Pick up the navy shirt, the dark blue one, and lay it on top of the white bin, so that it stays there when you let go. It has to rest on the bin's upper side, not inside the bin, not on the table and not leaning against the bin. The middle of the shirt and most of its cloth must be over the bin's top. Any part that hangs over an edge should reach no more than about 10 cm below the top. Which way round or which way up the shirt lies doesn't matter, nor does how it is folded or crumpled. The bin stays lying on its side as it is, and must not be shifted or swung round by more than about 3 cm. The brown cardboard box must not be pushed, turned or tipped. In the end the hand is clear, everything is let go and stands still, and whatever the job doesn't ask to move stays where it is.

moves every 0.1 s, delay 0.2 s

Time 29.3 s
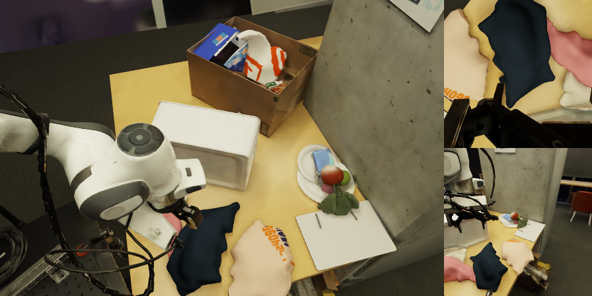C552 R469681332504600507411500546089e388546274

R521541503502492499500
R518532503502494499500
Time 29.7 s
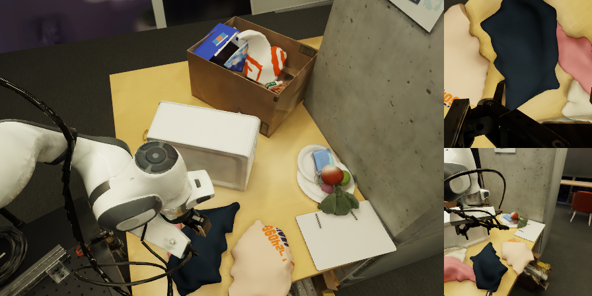C552 R473691331503600507408500540089e396551278

R517542506502493500500
R515533506502495499500
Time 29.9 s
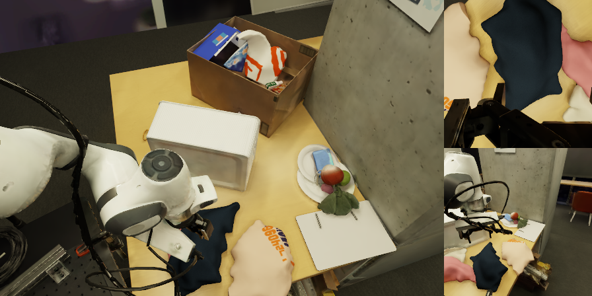C552 R474697330503600507407500537089e400553280

R514535506502495499500
R513533507502495499500
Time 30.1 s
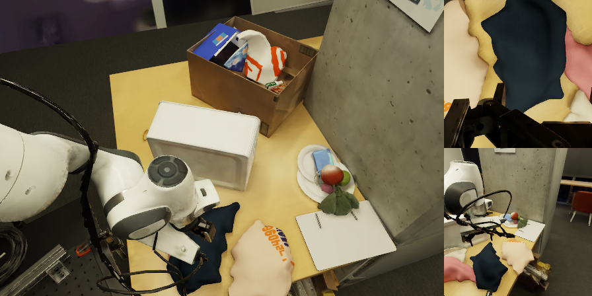C552 R475702330502600506406500534089e403556282

R512532507502495500500
R512530507502496500500
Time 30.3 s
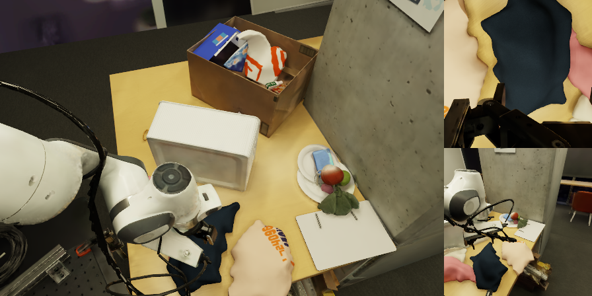C552 R476708331502600507405500533089e407559283

R512524506502497499500
R511520506502497499500
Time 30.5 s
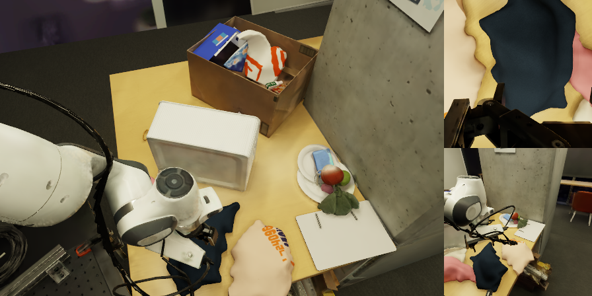C552 R476712331502600507405500530089e410562285

R510516506502497499500
R509512505501497499500
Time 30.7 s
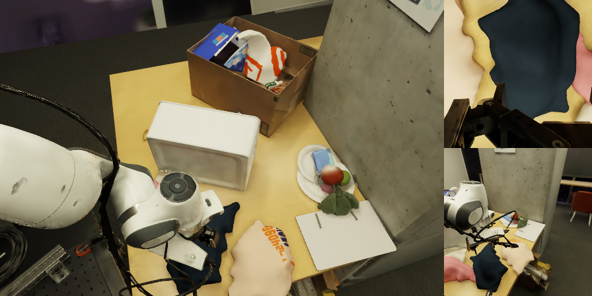C552 R477716331501600507404499529089e412565286

R509510505
R508509504
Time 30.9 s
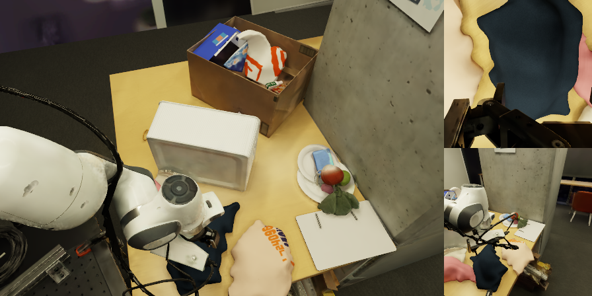C552 R477719332501600507404499528089e414567286

R508510504501498498500
R508510504501498498500
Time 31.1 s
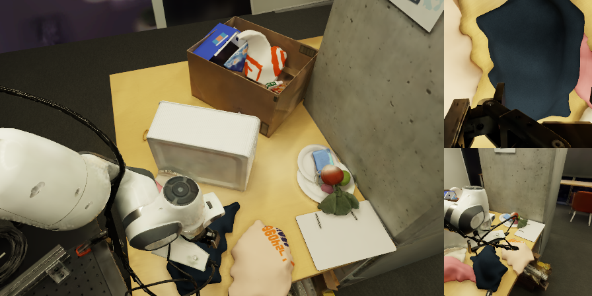C552 R477720332501600507404499528089e415568287

R507508504501498499500
R507505504
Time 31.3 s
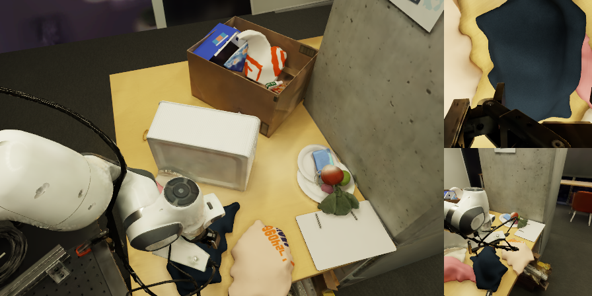C552 R478722332501600507404499528089e415569287

R508502504
R508500503
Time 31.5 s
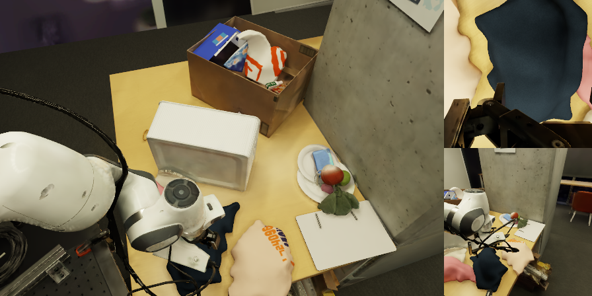C552 R477723332501600507404499528089e416570288

R507499503
R506499502
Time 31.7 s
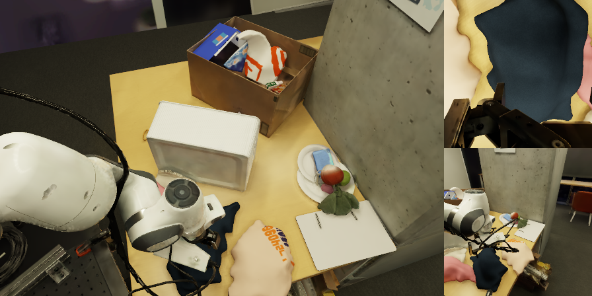C552 R478724332501600507404499527089e416570288

R504500501
R502501500
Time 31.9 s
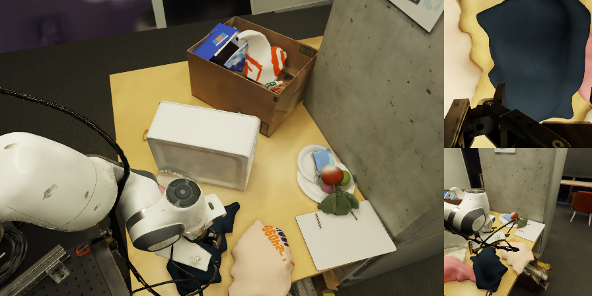C552 R479723333501600507404499527089e416570288

hold
hold
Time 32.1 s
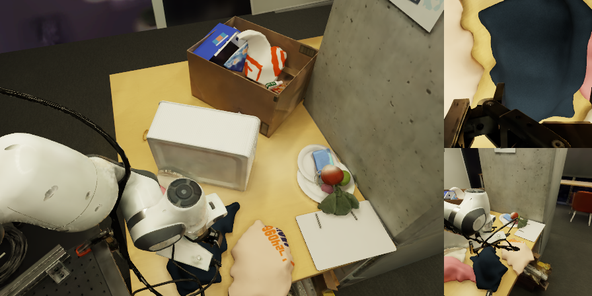C552 R479723333501600508404499526089e417571287

hold
hold
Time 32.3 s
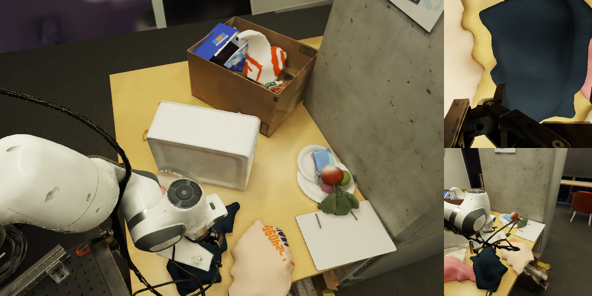C552 R479723333502600508403499526089e417571287

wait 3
R503509505
R506518511
R507531513
R507542513
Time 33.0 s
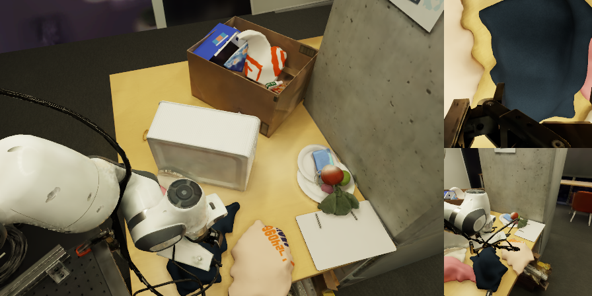C552 R480724333502600508403499526089e417572288

R506549511
R505551509
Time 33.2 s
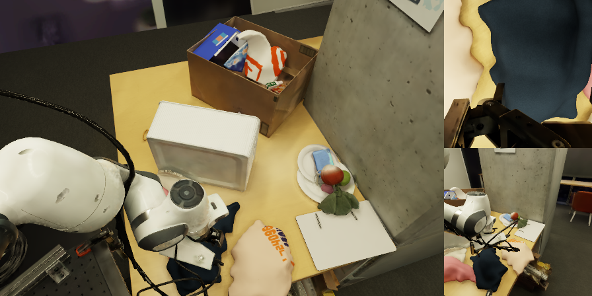C552 R480727335501600508403499525089e419575289

R504537507
R504529507
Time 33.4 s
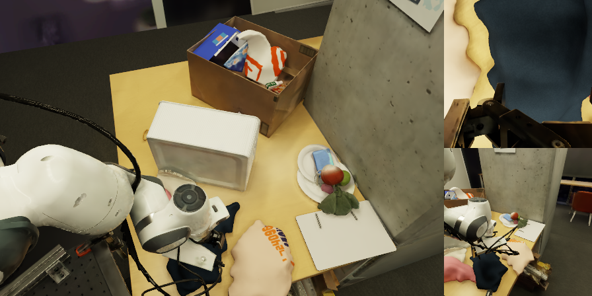C552 R481734336501600508403499525089e422580290

R504523507
R504520506
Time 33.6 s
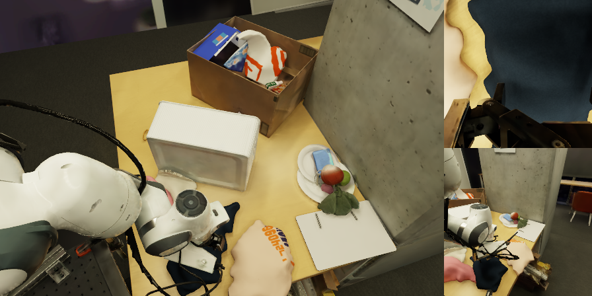C552 R481741336501600508403499525089e424585292

R503520506
R502516505
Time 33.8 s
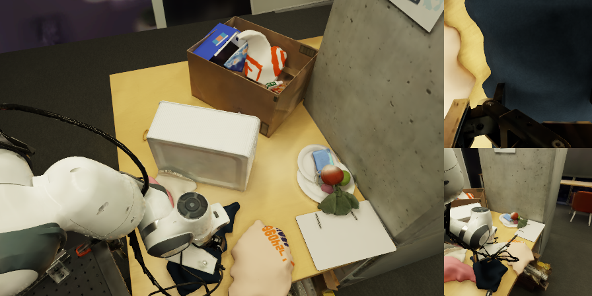C552 R481744337501600508403499525089e425588292

R502512503
R503507502499501498460
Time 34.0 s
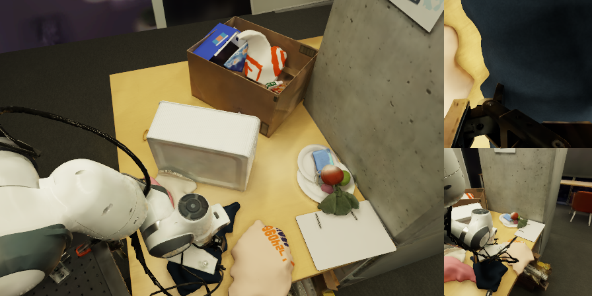C552 R481746337501600509403498525089e426590293

R503503501499501498460
R501501500499501499460
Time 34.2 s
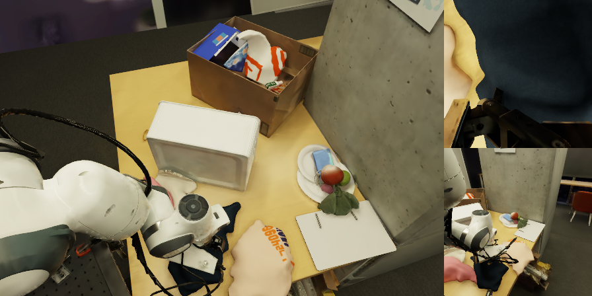C552 R481747338501600509403498525088e426591293

R499501498499502499460
R496500497499502499460
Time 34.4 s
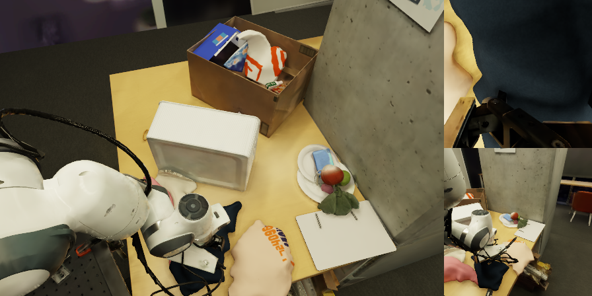C552 R481747338501600509403499525082e426591293

R493499496499502499460
R490498496
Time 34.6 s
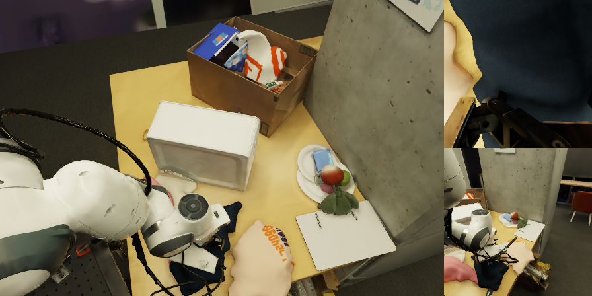C552 R482747338501600509403499525082e426591293

R488496495
R487496495
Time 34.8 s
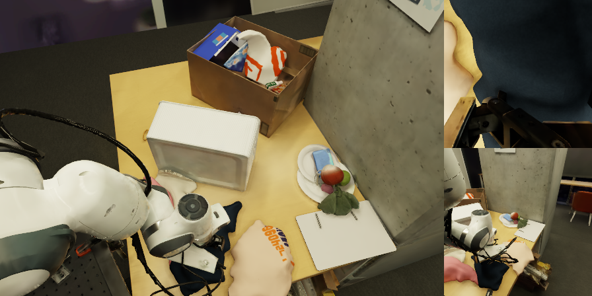C552 R482747338502600509403499525082e426591293

R486496494
R485495494
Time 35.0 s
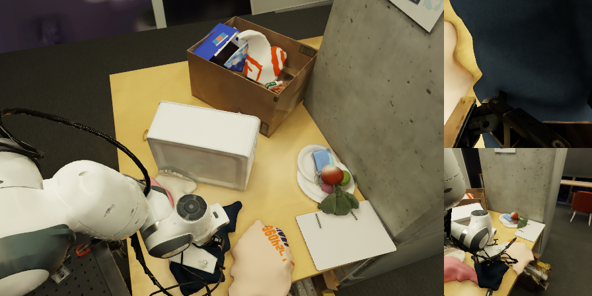C552 R481747339502599510403500525082e426591293

R485494493
R486494493
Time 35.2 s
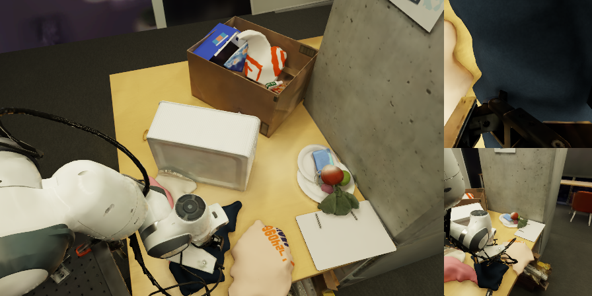C552 R481746339503599510403500525081e426590293

R487495493498501501460
R488497493498501501460
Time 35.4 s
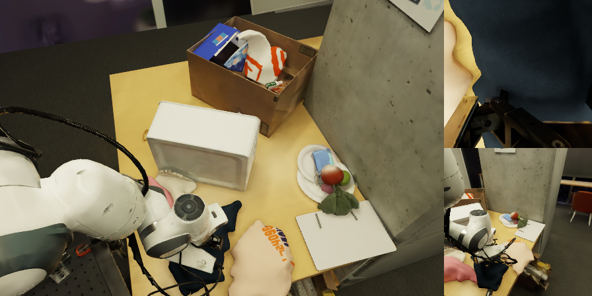C552 R481746339503599510403500525078e426589293

R488499493497501501460
R488500493497501501460
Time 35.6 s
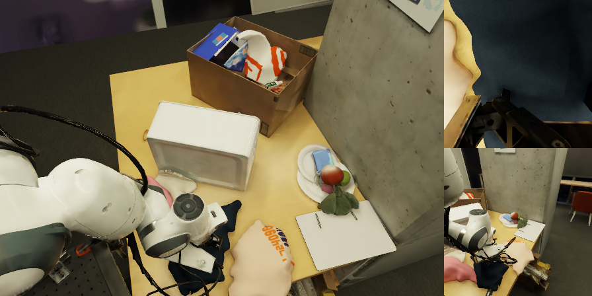C552 R481745339503599510403500525075e426589293

R488501493497502502460
R489501493497502502460
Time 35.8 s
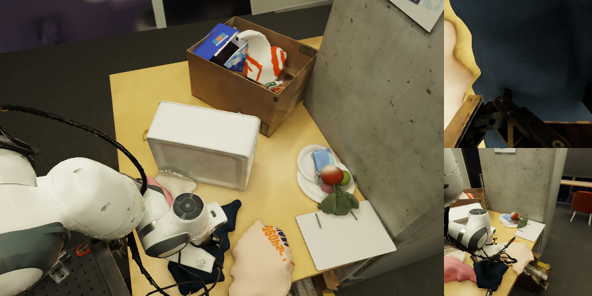C552 R480744339503599510403501525073e425588293

R489502493497502502490
R489502493497502502490
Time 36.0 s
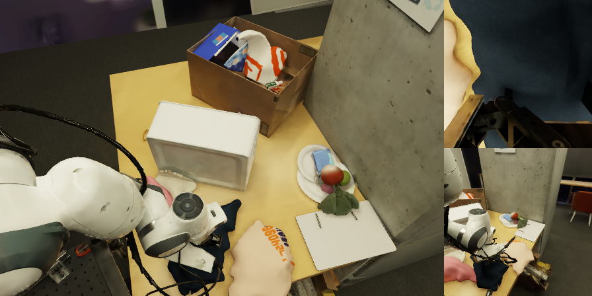C552 R480744339503599510403501525072e425588293

R488502493497501502490
R488502493497501502490
R488501493497501502490
R488500493497502502490
R488500493497502502490
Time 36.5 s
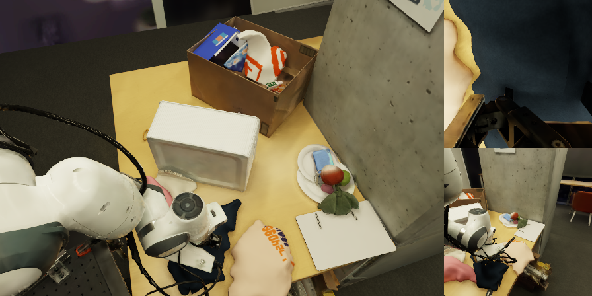C552 R480744339503599510403501525071e425588293

R488500493497502502490
R488500493497501502460
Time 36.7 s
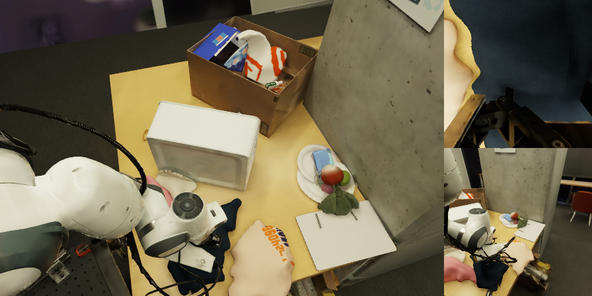C552 R481744339503599510403501525070e425588293

R488500492497501502460
R487501492497501502460
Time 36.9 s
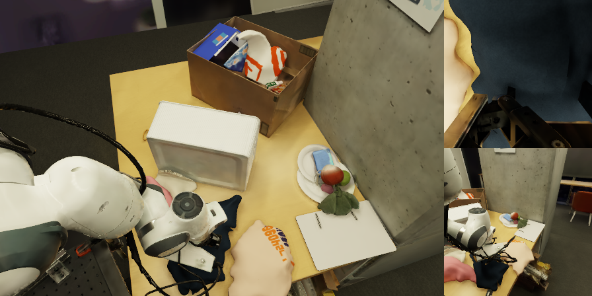C552 R481743339504599511403501525066e425587293

R487503491497502502460
R486505491497502503460
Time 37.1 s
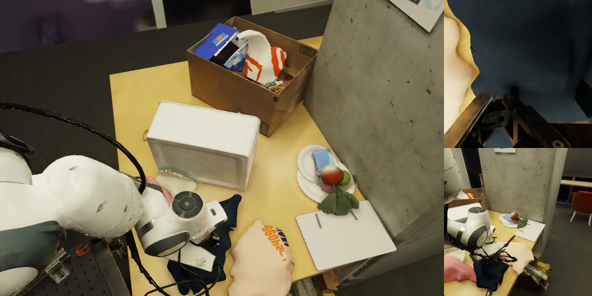C552 R481742339504599511403501525059e425587293

R486508491497502503460
R485509491497502503460
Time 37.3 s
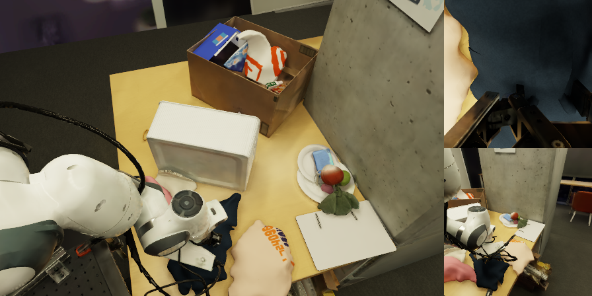C552 R481741339504599511403502525050e424586292

R484510490497502503460
R484511490497501503464
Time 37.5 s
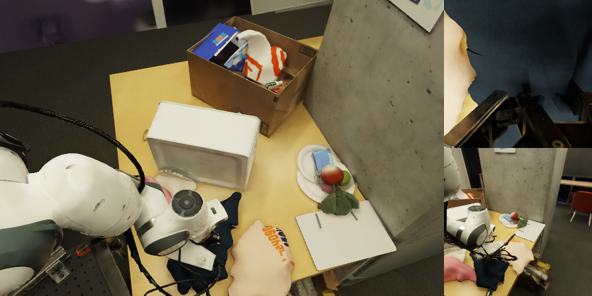C552 R482741339505599511403502525038e424586292

R484511490497501503464
R484511490497501503464
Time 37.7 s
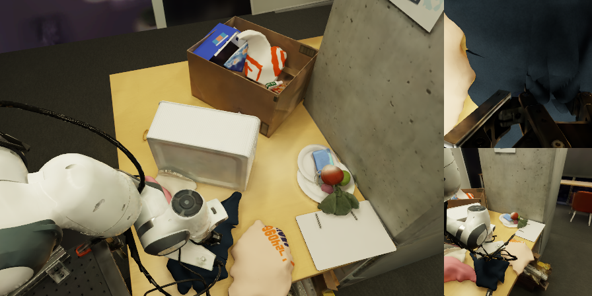C552 R482741339505599511403502525036e424586292

R487508492497501503490
R490505494497501503490
R493501495497501503490
R495498497497501503490
R495495497497501503490
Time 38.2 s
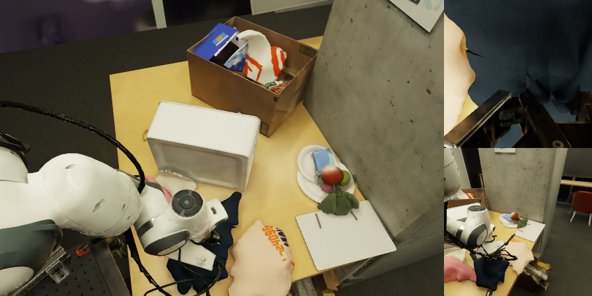C552 R482741339505599511403502525036e424586292

R495492497497501503490
R494489496497501503490
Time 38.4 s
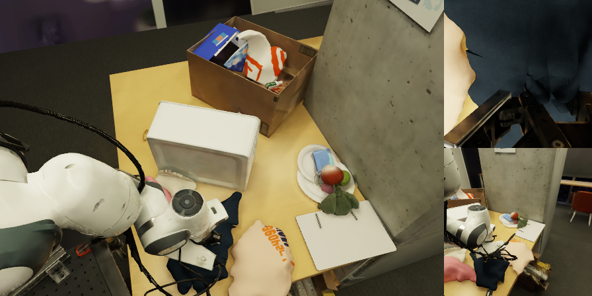C552 R482740339504599511403502525036e424585292

R494486496497502503490
R494484496497502502490
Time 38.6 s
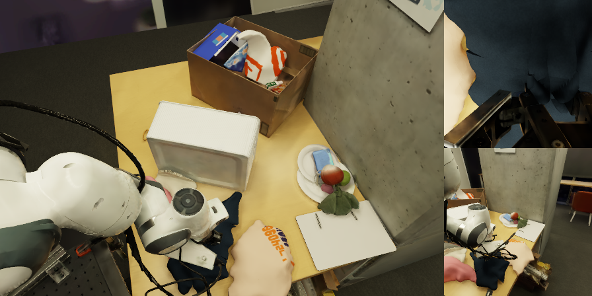C552 R482740339504599511403501525035e424585292

R494483496497502502490
R493476495498501502467
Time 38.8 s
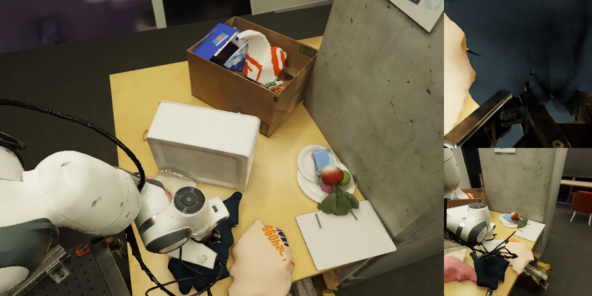C552 R482738340503599510403501525034e424584292

R491469494497501502472
R490456491498501502472
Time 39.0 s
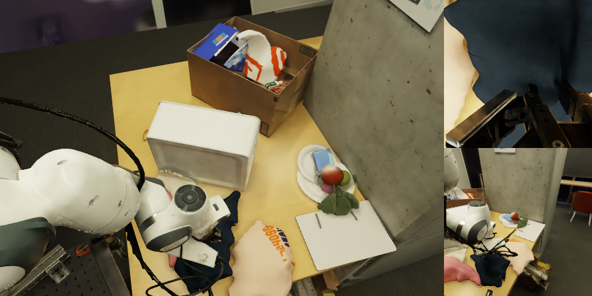C552 R483737340503599510403501525028e423583292

R489445487498502502473
R487441484498502502490
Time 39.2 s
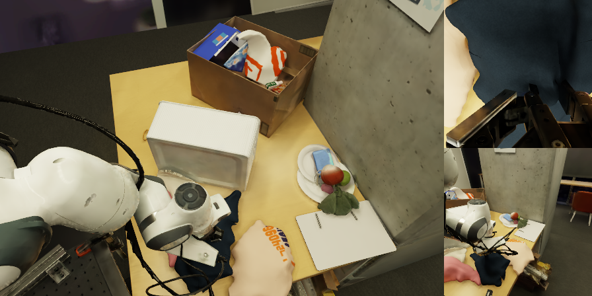C552 R483734340503599510403501525027e422581291

R485442483498502502490
R484457485498502502490
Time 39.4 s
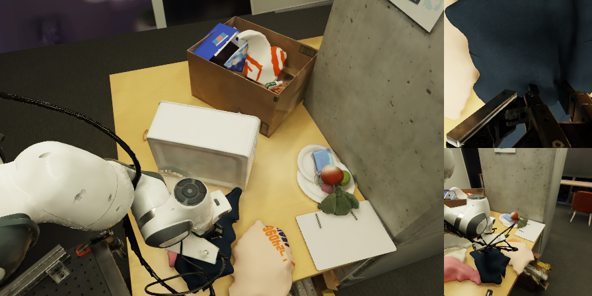C552 R483728340504599510403501524027e420577290

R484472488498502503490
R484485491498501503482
